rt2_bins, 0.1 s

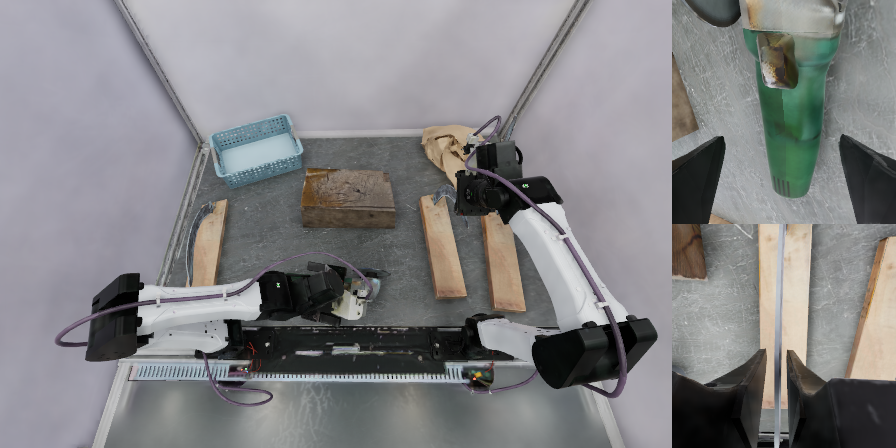R 294 -270 218, 60 0 -80, 1 -100 1, 16. L 134 73 87, 40 -40 -83, -87 12 -48, 86. Camera -113 13 855, 49 3 -87, 1 -100 -3

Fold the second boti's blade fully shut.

0 127 128 127 128 127 128 212 128 128 128 128 128 128 1
